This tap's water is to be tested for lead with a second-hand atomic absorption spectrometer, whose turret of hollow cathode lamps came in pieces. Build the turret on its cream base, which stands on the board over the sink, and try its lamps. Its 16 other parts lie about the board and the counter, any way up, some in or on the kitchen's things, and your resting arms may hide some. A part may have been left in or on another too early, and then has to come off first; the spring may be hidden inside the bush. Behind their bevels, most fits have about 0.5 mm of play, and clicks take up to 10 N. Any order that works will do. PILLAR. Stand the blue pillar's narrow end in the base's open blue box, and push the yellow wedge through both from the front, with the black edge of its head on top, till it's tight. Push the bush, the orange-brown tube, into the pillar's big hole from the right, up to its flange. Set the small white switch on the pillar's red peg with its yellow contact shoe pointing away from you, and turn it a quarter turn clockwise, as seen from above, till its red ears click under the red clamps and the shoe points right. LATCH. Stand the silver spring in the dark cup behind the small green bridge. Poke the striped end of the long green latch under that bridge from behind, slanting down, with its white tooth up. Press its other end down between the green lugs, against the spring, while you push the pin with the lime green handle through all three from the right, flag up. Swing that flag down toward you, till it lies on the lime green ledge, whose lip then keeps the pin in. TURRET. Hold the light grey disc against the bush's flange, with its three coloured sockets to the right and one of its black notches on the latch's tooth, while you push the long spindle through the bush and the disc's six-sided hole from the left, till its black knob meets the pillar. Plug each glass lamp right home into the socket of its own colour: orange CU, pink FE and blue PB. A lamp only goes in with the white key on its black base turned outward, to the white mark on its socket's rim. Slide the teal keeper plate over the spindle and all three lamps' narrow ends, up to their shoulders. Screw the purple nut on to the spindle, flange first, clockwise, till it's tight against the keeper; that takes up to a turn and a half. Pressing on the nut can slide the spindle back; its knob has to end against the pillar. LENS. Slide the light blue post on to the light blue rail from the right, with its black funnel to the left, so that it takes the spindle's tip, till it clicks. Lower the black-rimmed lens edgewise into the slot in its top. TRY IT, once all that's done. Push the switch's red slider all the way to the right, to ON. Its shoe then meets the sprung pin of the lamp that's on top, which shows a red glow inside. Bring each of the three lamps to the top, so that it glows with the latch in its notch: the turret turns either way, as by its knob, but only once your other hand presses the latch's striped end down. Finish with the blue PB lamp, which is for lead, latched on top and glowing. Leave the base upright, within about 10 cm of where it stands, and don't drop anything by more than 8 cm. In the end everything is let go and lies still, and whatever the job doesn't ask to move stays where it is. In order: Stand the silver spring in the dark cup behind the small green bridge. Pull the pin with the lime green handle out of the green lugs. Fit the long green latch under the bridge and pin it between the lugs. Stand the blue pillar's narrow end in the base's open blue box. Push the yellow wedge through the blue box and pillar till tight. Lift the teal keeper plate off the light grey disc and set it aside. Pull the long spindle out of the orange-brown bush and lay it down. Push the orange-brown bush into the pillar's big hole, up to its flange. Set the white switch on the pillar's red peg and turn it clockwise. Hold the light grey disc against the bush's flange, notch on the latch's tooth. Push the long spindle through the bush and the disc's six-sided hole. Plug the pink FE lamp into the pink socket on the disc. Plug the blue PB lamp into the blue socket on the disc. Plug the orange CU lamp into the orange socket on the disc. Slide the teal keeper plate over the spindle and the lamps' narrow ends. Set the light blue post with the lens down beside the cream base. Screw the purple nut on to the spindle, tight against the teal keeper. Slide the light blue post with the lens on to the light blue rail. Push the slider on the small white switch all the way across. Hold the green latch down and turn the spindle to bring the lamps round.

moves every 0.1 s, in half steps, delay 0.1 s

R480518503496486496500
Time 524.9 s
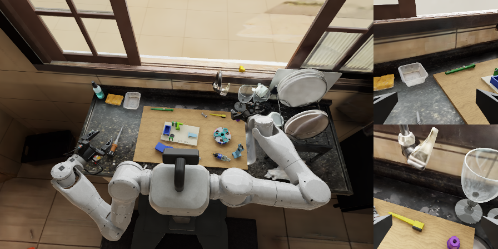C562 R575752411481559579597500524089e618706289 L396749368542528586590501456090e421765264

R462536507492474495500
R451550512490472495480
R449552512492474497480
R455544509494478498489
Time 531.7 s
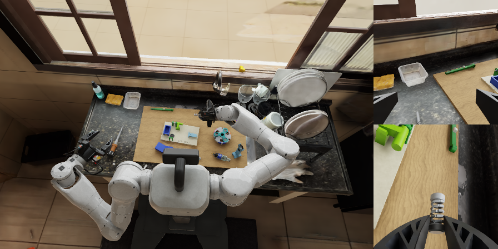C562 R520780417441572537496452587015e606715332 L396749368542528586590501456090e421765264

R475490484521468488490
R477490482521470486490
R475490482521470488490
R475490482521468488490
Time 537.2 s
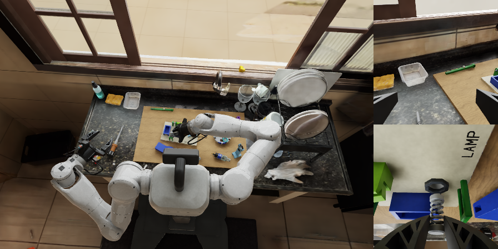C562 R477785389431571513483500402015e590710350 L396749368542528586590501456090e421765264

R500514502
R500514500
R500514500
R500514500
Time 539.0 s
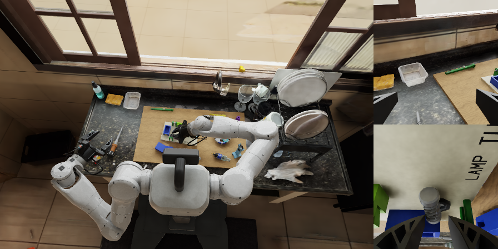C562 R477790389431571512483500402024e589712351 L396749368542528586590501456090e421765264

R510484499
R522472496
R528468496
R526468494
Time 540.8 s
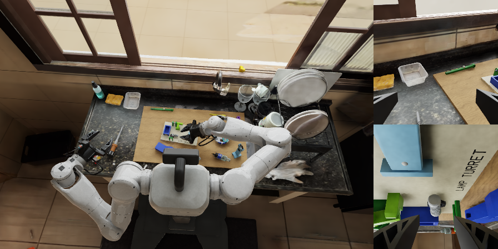C562 R491786387424564509486498401036e600710341 L396749368542528586590501456090e421765264

R514506501498500504500
R514506499
R516508499498500502500
R508506497468524506500
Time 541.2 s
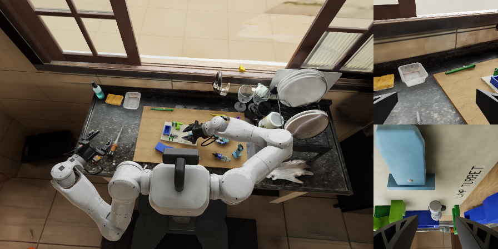C562 R494787387422562508487496401038e601710340 L396749368542528586590501456090e421765264

R504504500438548506500
R500500502430556507500
R498498500430556507500
R500502498430556507500
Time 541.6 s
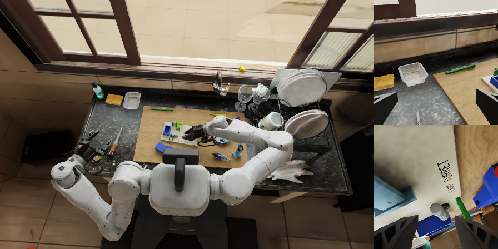C562 R495787387422562508457456421038e602712338 L396749368542528586590501456090e421765264

R500500498430556507500
R500500498428556507500
R498500498428554509500
R498500498430556507500
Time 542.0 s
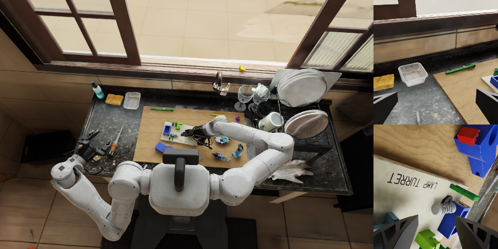C562 R495787387422562508438425478038e603714337 L396749368542528586590501456090e421765264

R502502500430556505500
R500498496430554507500
R500500500430556507500
R500502500430556507500
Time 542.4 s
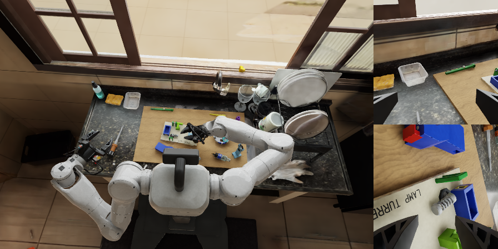C562 R495787387422562508447428545038e603715337 L396749368542528586590501456090e421765264

R500502498428554507500
R500500498428554507500
R498500500430556507500
R498500498430556507500
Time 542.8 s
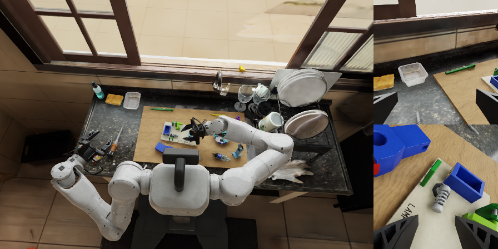C562 R495788387422562508480464591038e603716337 L396749368542528586590501456090e421765264

R498500498428556507500
R500500502460532505500
R500500502492506503500
hold
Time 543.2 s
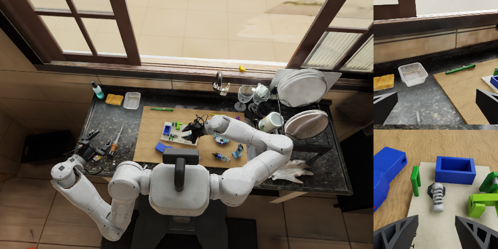C562 R495787387422562508509500600038e602718337 L396749368542528586590501456090e421765264

hold
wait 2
R486512503
R474522506500500504500
R470524504500498506500
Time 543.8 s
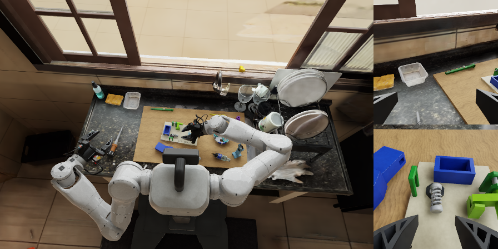C562 R493789387421561508509500600038e602719337 L396749368542528586590501456090e421765264

R484516501
R486512501
R484512501
R484512499
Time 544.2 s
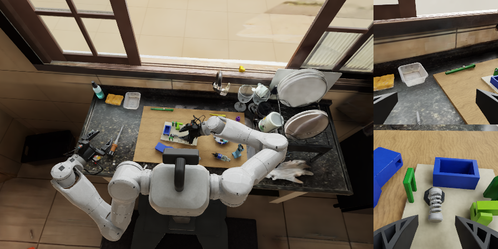C562 R490792388420560507509500600038e599721340 L396749368542528586590501456090e421765264

R492508499
R492508499
R490510501
R486510499
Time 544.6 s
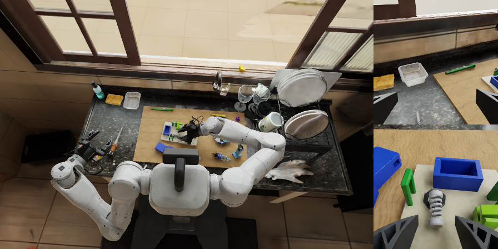C562 R488793388420560507509500600038e598722341 L396749368542528586590501456090e421765264

R488510501
R490508499
R496506500500500500463
R498502498500500500463
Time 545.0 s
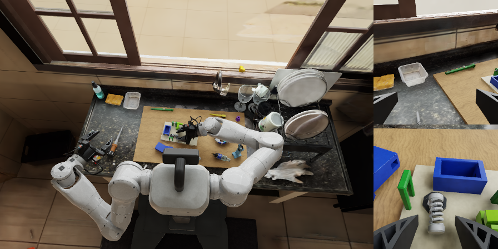C562 R486795388420560507509500600031e596723342 L396749368542528586590501456090e421765264

R500502498500500498476
R498502498500500498487
R498502498500500500487
R500502498500500500487
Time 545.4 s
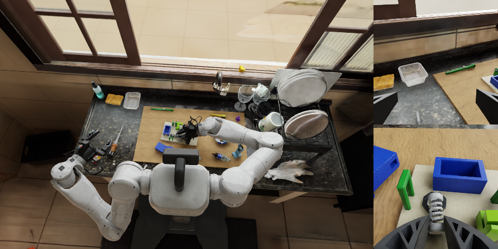C562 R486795388420560507509499600015e596723342 L396749368542528586590501456090e421765264

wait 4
R500484500
R500466500
R498452502
R498446506
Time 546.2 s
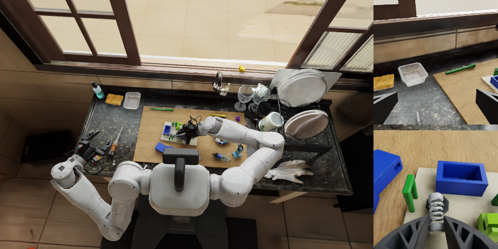C562 R486792387421561507509500600015e597721342 L396749368542528586590501456090e421765264

R496440504512492499490
R494432506522486498490
R494444504528480498490
R496460504532476498490
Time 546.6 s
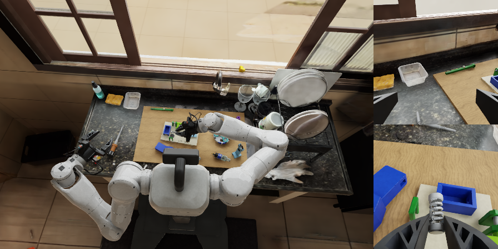C562 R485781388421561507502490599015e598717342 L396749368542528586590501456090e421765264

R496470502532476496490
R496474502532476496490
R496474500532476496490
R496474500532476496490
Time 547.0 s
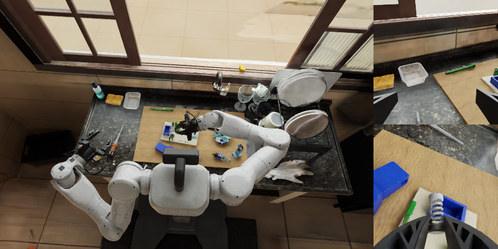C562 R485776388422562508484468593015e599713342 L396749368542528586590501456090e421765264

R496474500532476496490
R496478502532476496490
R496480500530476496490
R496480500530476496490
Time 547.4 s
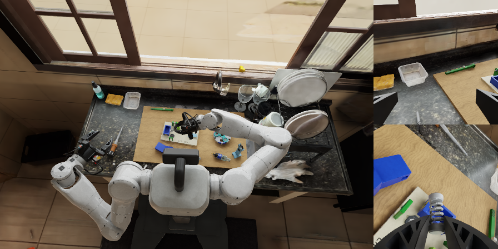C562 R484772388423563509467449579015e599710342 L396749368542528586590501456090e421765264

R494482500532474496490
R494482500532474494490
R494484500530474494490
R494484500530474496490
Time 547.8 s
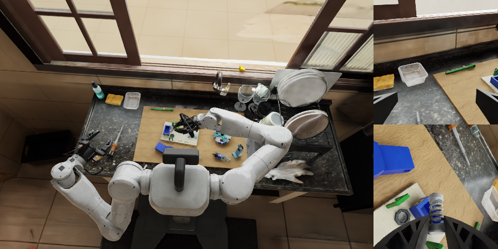C562 R483769388424564509452435559015e599708343 L396749368542528586590501456090e421765264

R494488500530476496490
R492488501532476496490
R492488499532474494490
R494490498530474494490
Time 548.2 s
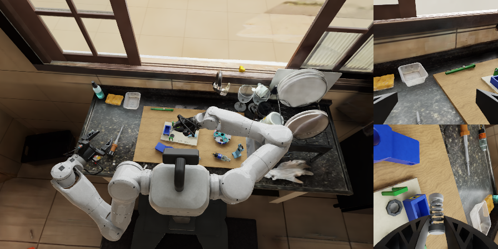C562 R483768388425565510441427533015e598706343 L396749368542528586590501456090e421765264

R492490501530474496490
R494492500530474496490
R494494500530474496490
R494496500530474494490
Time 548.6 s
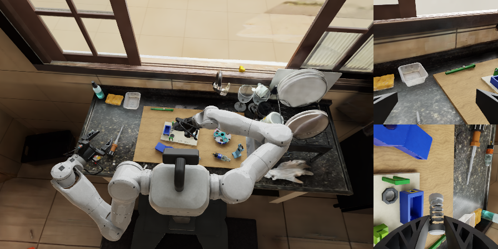C562 R482767389426566510434425505015e597705344 L396749368542528586590501456090e421765264

R492498501530474494490
R492496501530474496490
R494498498530474494490
R494500498528474494490
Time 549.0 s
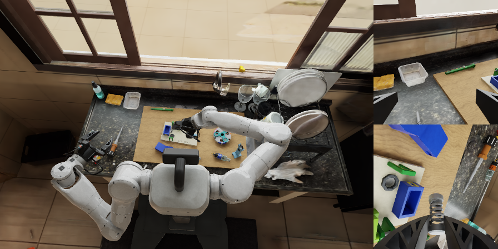C562 R481767389427567511433430476015e597704345 L396749368542528586590501456090e421765264

R494502498528472494490
R496504502530474494490
R496504502530474494490
R494506500528472494490
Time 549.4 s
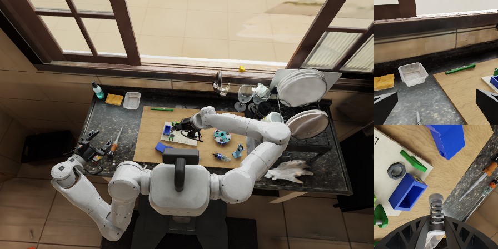C562 R480768389428568511437442449015e596704346 L396749368542528586590501456090e421765264

R494508500528474494490
R496510502528474494490
R496512500528474494490
R496512502528474494490
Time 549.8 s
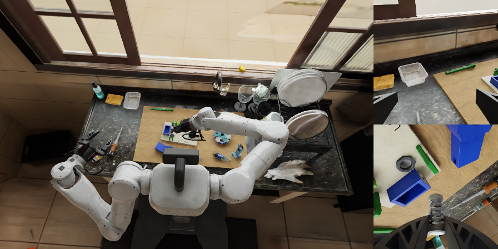C562 R479771388429569511447457426015e594704347 L396749368542528586590501456090e421765264

R496512502528474494490
R496512504528474494490
R496514504528474494490
R498516504527474492490
